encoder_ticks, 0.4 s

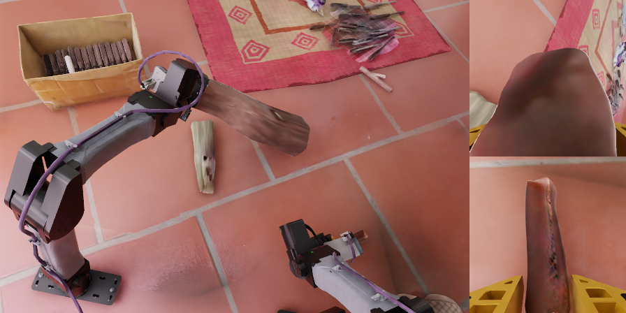R joints 29 79 21 -27 54 85, 209 -337 43, 44 -68 -58, -84 -53 -1, 30. L joints -22 108 87 -20 -14 -84, 506 140 197, 78 -5 -63, 58 -33 74, 74. Camera 1 1 865, 45 -2 -89, 18 -98 11
2381,2942,2285,1737,2666,3011,30,1798,3275,3039,1824,1887,1088,74

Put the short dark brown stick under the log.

2379,2931,2307,1693,2667,3007,12,1798,3275,3039,1824,1887,1088,40
